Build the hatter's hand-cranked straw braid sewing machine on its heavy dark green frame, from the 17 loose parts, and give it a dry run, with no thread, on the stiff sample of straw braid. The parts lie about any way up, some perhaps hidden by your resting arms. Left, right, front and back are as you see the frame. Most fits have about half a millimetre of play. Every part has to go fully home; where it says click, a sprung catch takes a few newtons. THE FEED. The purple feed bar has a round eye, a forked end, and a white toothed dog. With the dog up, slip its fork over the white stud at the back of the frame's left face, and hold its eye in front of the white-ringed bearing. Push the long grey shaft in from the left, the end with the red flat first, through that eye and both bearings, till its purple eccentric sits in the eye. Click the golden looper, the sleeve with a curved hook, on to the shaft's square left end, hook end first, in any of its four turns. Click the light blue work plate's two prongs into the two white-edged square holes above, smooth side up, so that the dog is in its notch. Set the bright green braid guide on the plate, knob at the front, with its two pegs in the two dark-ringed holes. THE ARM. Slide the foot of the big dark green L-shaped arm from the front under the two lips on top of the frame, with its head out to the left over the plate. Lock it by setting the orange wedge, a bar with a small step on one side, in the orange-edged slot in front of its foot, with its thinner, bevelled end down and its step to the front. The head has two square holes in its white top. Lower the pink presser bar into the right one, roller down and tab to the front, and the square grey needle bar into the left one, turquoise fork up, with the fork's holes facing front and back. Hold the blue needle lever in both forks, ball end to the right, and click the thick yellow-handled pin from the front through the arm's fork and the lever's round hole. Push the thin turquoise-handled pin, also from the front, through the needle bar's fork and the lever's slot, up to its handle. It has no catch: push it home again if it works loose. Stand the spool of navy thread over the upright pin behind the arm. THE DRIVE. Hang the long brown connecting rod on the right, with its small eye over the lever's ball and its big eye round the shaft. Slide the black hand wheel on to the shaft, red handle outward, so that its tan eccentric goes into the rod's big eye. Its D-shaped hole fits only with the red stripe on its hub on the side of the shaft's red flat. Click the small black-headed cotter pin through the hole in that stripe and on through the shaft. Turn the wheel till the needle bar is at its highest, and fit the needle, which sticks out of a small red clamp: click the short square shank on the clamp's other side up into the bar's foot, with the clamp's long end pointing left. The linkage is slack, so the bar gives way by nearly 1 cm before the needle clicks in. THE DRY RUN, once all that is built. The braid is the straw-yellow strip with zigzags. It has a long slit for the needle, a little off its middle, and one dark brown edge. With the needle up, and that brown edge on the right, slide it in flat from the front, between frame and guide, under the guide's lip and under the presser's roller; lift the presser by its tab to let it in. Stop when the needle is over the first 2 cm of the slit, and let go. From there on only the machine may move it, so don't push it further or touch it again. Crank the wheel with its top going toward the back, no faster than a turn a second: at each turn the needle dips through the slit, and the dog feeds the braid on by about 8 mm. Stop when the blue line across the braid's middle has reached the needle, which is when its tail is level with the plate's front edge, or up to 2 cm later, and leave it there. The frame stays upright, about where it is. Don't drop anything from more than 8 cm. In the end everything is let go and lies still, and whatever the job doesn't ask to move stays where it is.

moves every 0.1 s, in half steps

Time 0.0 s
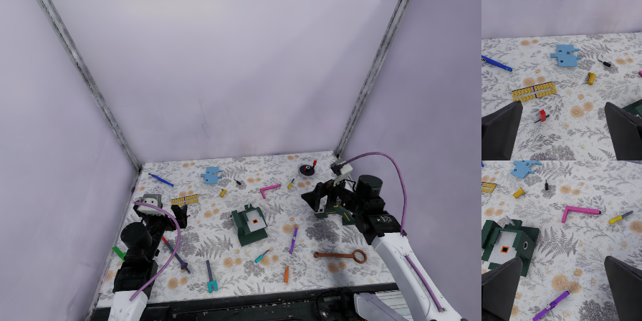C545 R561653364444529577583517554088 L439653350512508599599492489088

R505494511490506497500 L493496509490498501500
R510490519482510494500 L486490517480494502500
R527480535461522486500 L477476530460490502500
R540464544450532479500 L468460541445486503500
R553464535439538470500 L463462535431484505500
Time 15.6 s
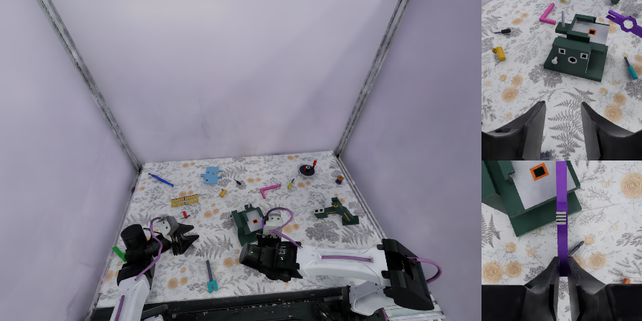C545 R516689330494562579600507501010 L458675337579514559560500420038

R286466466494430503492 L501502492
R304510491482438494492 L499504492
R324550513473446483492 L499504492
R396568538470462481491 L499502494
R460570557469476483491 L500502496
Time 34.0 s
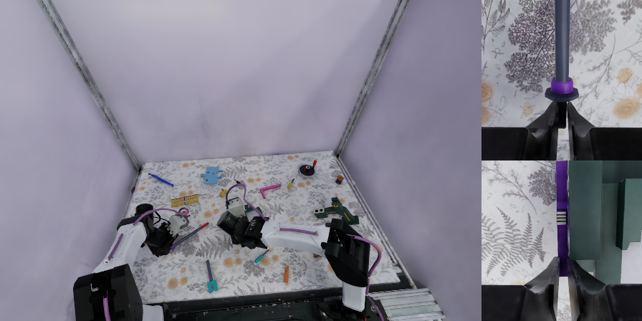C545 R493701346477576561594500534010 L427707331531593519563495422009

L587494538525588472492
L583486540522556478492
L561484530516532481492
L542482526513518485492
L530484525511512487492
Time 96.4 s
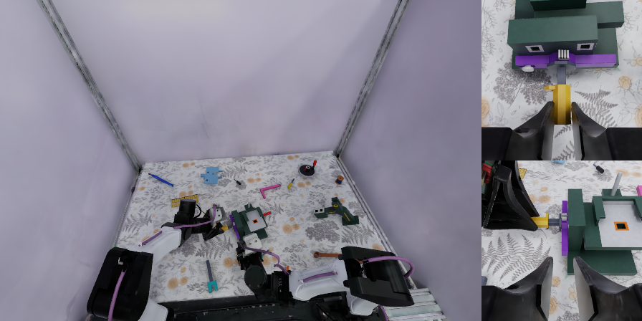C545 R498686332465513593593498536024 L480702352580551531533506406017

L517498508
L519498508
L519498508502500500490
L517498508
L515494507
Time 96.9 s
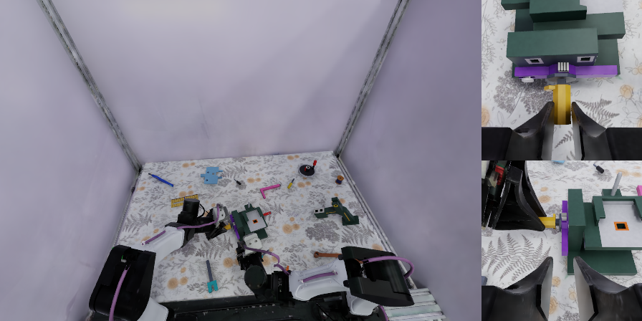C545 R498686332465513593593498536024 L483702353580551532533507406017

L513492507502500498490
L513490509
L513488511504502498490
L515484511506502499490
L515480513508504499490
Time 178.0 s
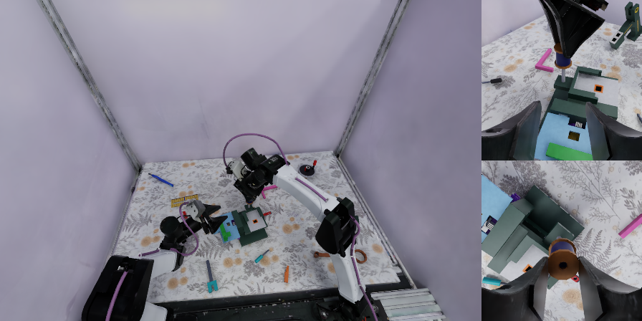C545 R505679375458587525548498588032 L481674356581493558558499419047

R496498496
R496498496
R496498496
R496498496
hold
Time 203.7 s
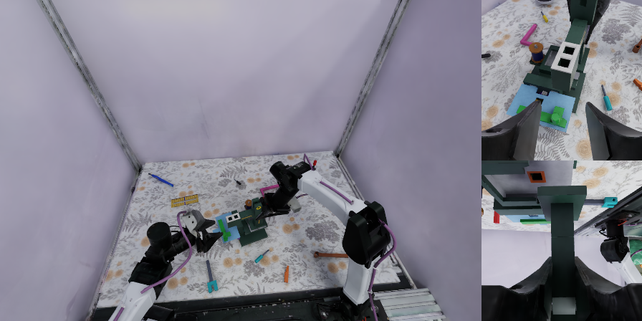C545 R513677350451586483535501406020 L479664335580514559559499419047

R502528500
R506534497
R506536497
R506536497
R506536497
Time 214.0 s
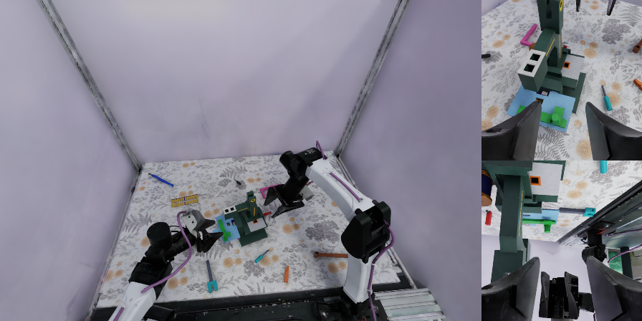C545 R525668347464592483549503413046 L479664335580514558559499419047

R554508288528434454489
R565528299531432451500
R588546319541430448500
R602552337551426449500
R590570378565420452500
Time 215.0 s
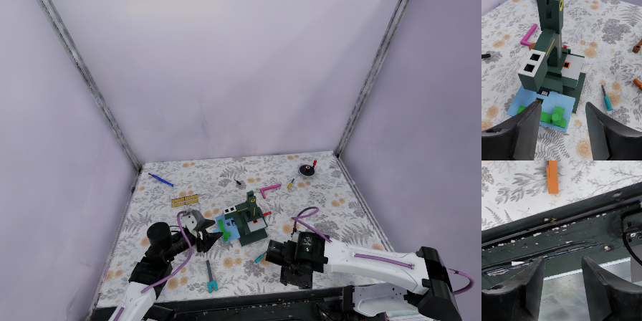C545 R540693299506598517598498479040 L479664335580514558559499419047

R489596555520496502500
R494570544518496502500
R497542532514496499500
R504528522512496497500
R510520517511498493500
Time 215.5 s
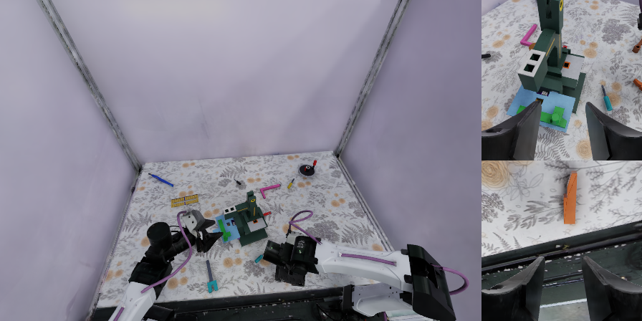C545 R537702304501598522598503480040 L479664335580514558559499419047

R517518514509500491500
R521518510509500489500
R523518510507500489500
R521516508507500489500
R514508505505500492500
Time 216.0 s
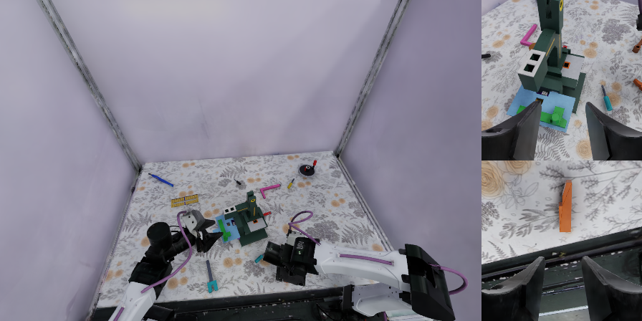C545 R539704305504597525598501480040 L479664335580514558559499419047

R506504503
hold
hold
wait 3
R500518502498500496500
R499534506497500494500
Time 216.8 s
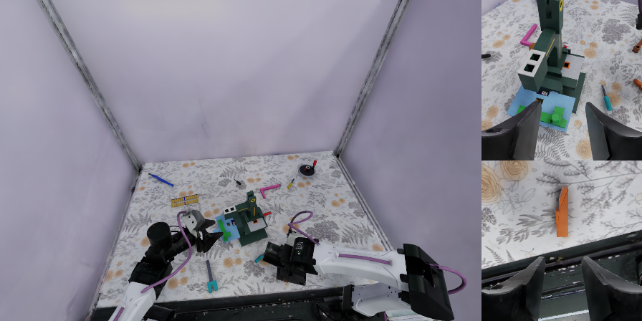C545 R539705306507596526598499480040 L479664335580514558559499419047

R499536506497500494500
R497534508
R495526510500500500500
R495524512
R497524512
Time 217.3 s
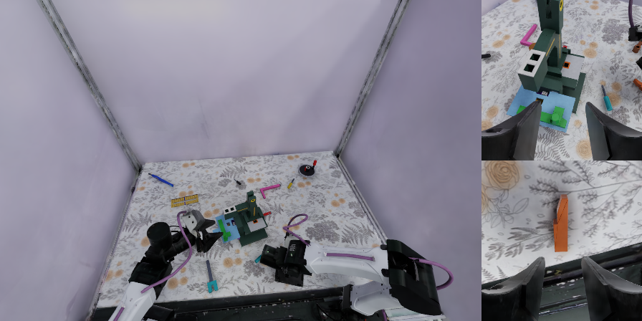C545 R540712306510596524598495480040 L479664335580514558559499419047

R497520512
R495512510
R495512510
R497514510
R499516508
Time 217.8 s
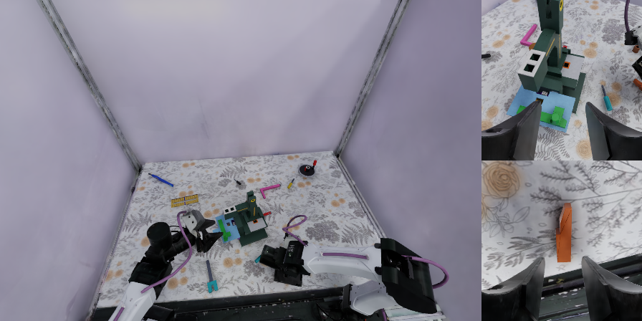C545 R539715307510596524598495480040 L479664335580514558559499419047

R501510508
R497504508
R497500508
R499500506
R500500504
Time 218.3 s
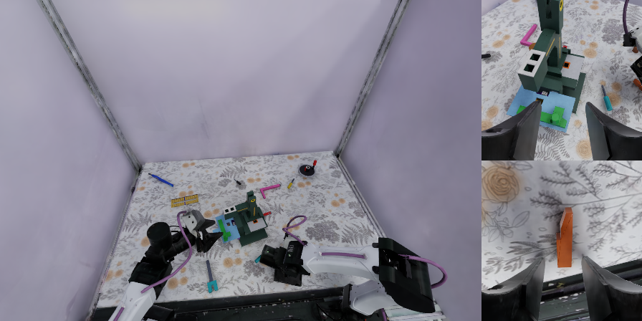C545 R539716307509596525598496480040 L479664335580514558559499419047

hold
hold
hold
hold
R500500500500500498460
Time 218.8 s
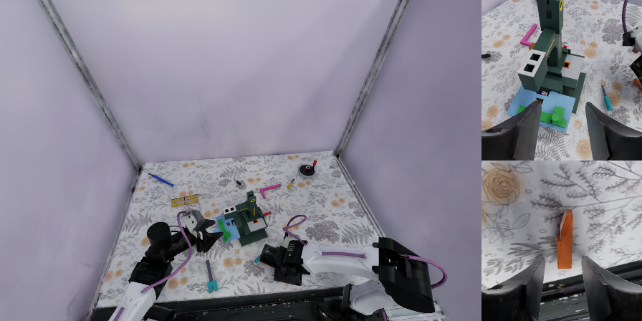C545 R539716308509596525598496480034 L479664335580514558559499419047

R500500500500500498460
R500500500500500500474
R498498500500500500488
R498498500500500500488
R500498500500500500488
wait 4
R500488500
R500476500
R498452502500492500490
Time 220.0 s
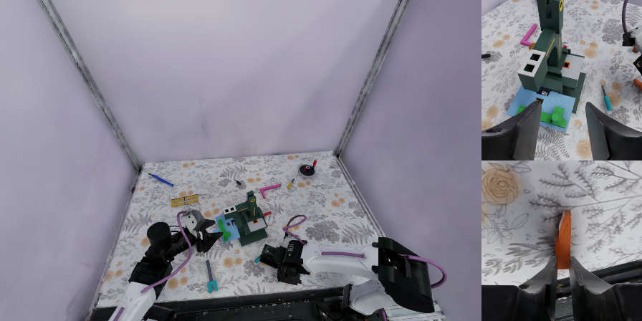C545 R540716308510596524598494480014 L479664335580514558559499419047

R494426503500486500490
R476406520508448505490
R467398531512412505490
R464404541520382500490
R463410551529364495490
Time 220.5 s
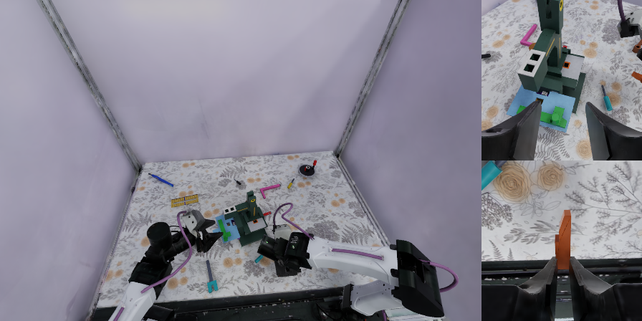C545 R535703312499595530598495518013 L479664335580514558559499419047

R460410560539358492490
R453406570547354490490
R440394581557356489490
R431384588565358490490
R427374589576362485490
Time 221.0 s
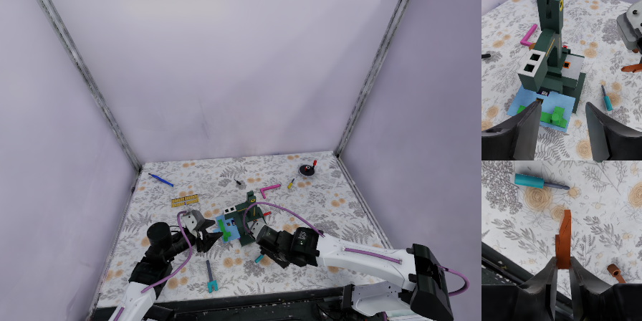C545 R530690322479589541552474582013 L479664335580514558559499419047

R425364589582366484490
R423350587588372480490
R420340583594378481490
R427344571588398482490 L506492503488506501500
R434352558582414486490 L510486503474512502500
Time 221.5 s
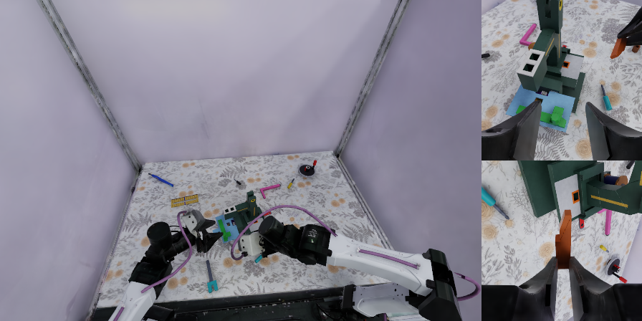C545 R521673335459575552482437575013 L479664335581515557558498419047

R444368543567436494490 L526462502444526497500
R453384534556450499490 L538438498420536492500
R464406523539468508490 L555432487403540487494
R470420515527480515490 L567440470389542481494
R475430510518490520490 L578472459409532485495
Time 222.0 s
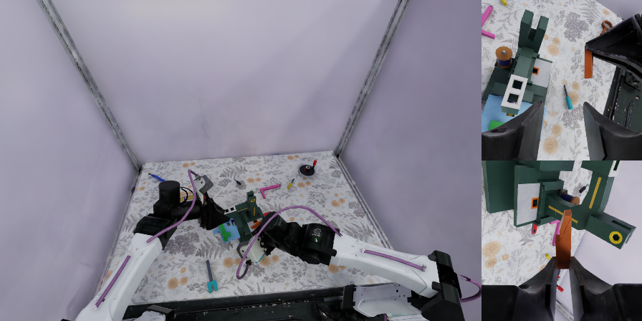C545 R517665339452568556457426552014 L488653341590530532542461418042

R477436508514494521490 L588494458433522488500
R479436506512496523490 L576510463457512492500
R479438506510496523490 L558504479476504496500
R482444504508498523490 L530500499488498497500
R486458503504498516490 L515500507494496499500
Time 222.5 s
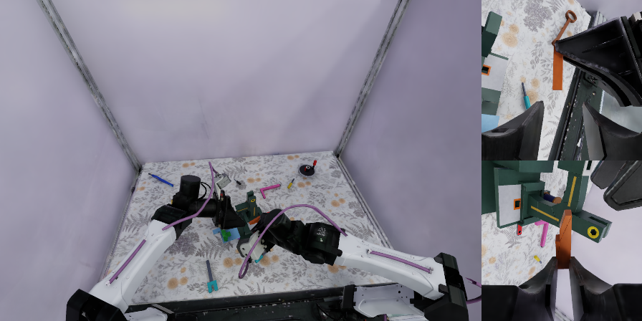C545 R515658340447561559462421547014 L500654336594532516533441426041

R490484501501498510490 L507500507
R494502497 L503500506
R496512498 L504500504
R498514496 L504500504
R498514496 L504498502
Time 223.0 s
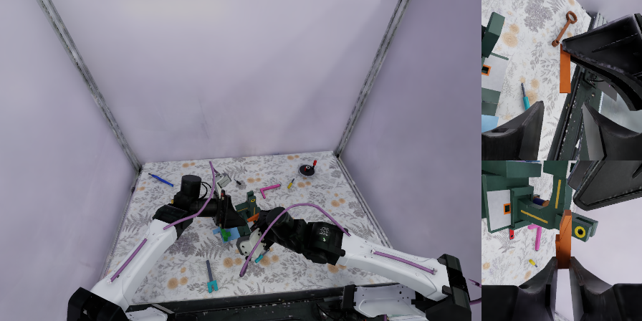C545 R514656340444558559465419546014 L500654336593532517533440427041

R500512498 L502498502
R502512498 L502496502
R502512498 L500496502
R502512498 L500496502
R502512498 L500496500
R502512500 L500496500
R502510500 L500494500
R502510500 L500496500
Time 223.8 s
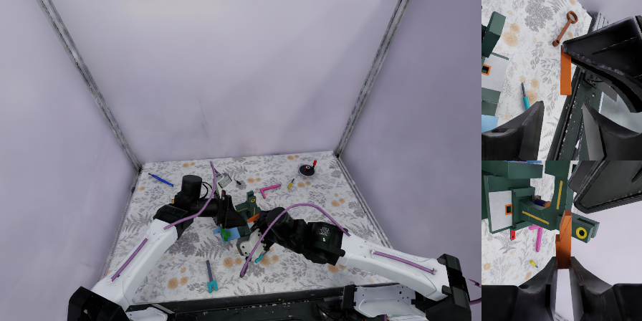C545 R514656340444558559464419547014 L501655336593532517534440428041

R502508500 L500496500
R502508500 L500496500
R500506500 L500496500
L500496500
L500496500
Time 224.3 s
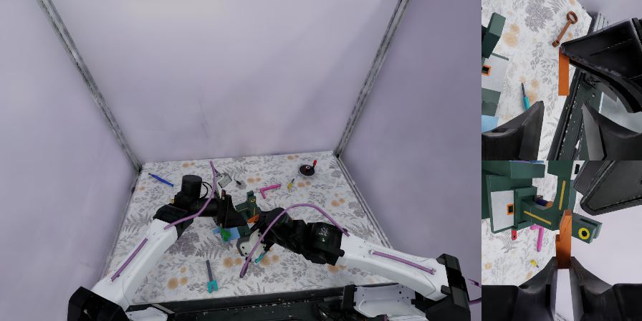C545 R514657340444559558464419547014 L501654336593532517534440427041

hold
hold
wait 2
L514504503500500498500
L526508504
L527510507498498498500
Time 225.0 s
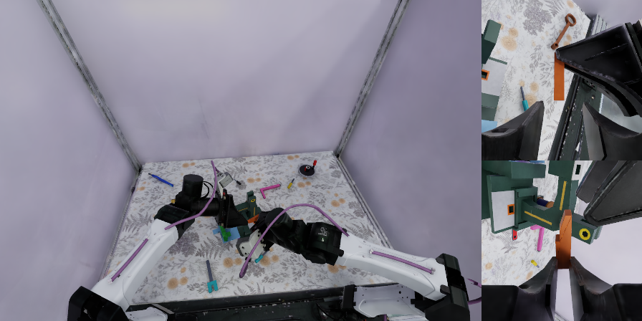C545 R514657340444559558464420547014 L503653336594531517532441426041

L527518509
L521522510494496499500
L521526510494496501500
L519526508494496501500
L518528506494496501500
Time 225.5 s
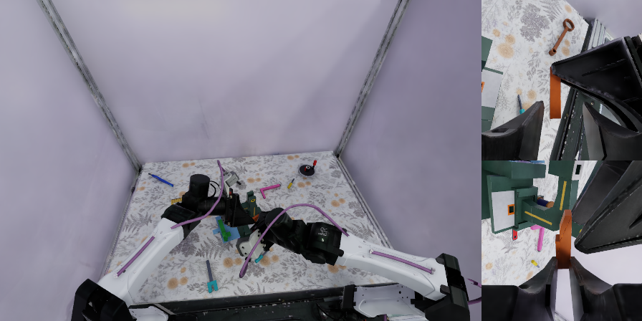C545 R514657340444559558464420547014 L507653338594529517532441426041

L516528506494498501500
L516530506494498503500
L512532505494498503500
L508530503494498503500
L502522502496496504500
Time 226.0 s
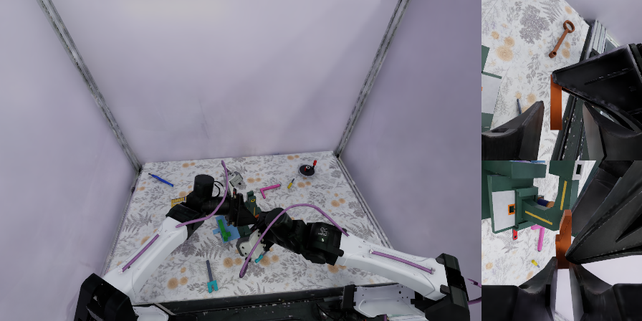C545 R514657340444559558464420547014 L510654338594529517532441426041

L500522500496498504500
L500522500494498503500
L498522498494498503500
L498522498494498501500
L498520498
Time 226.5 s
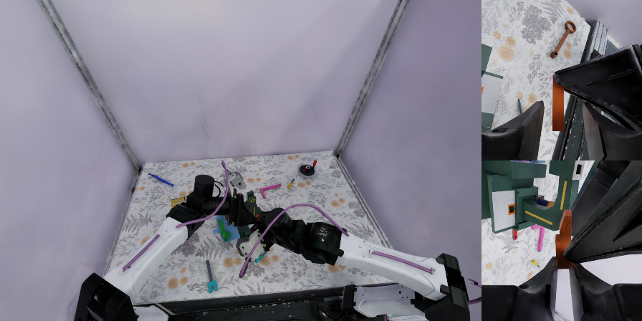C545 R514658340444559558464420547014 L510656339594530518533440427041

L498516498
L500506500
hold
hold
L500500500500500500460
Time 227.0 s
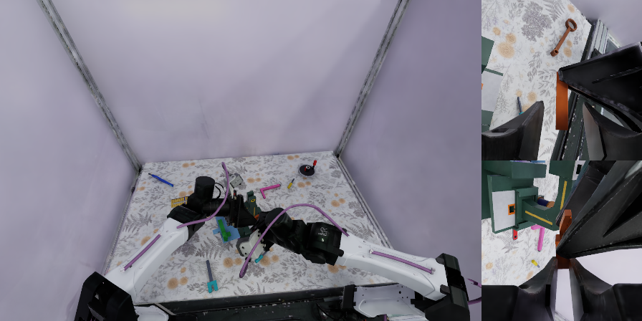C545 R514658340444559558464420547014 L510657338594530518533439428035

L500502500500500500460
L500502500500500502471
L500502498500500500489
L500500498500500500489
L500502500500500500489
hold
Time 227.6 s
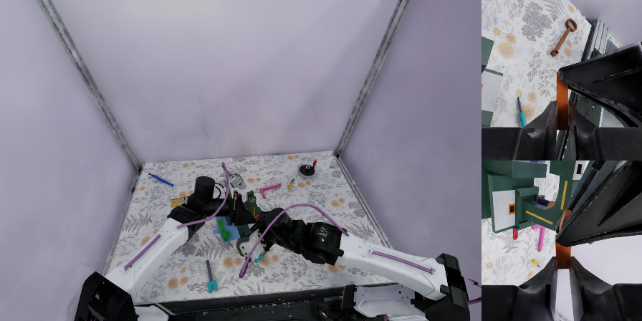C545 R514658340445560558464420547014 L510657338594530518533439428011

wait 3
R500498500500500500540
R500498500500500500540
R500498500500500500535
hold
R507490495
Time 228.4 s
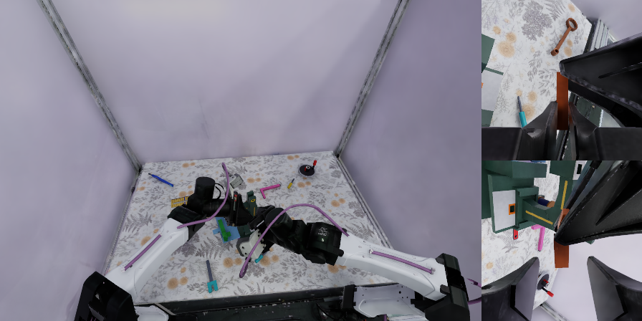C545 R514658340445560558464420547052 L510658338594531518534439428011

R511484487
R525472472
R538460461
R540454460478516524500
R539452468453532548500
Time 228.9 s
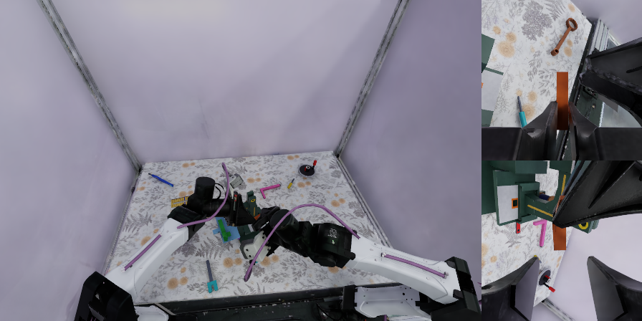C545 R517652336444559558468420551052 L510658338594531518534439428011

R523470486429548570490 L486478503488494495490
R507492495412554580490 L471458505479486488490
R492506499401556585492 L449422513450470473490
R476504498397554591500 L430386517428456457490
R464498501393550592500 L433370524415452444490
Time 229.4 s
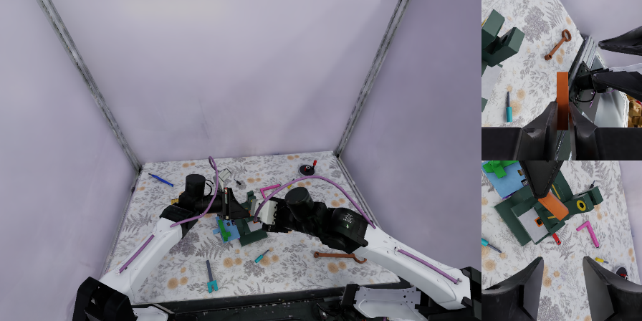C545 R521649339437558553525451583043 L503652342592527527537421451011

R455490504393548594500 L451368529410454435490
R453472510392546598500 L478394542410462429490
R453460512394544600500 L494424558409468427490
R462446516392540600500 L506450561418476432490
R468438521392536600500 L512466565430478437490
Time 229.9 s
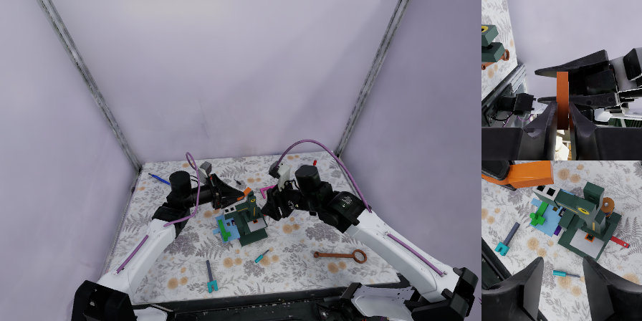C545 R518648345426551544563528573043 L500638351592510539508400505011

R480434524390532598500 L509472553450482451490
R488430525390528598500 L504468539468486461490
R500430524386520596500 L502466522484492474490
R512434525385516593500 L501470510496494484490
R509452527388508584500 L500482504499496490490
